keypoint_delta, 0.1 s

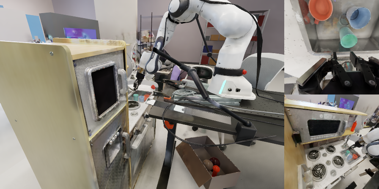R -55 419 1097, -30 95 11, -36 0 -93, 38. Camera 469, 0 40 92, 100 0 0

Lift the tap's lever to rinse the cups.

R499480524482496498491496505
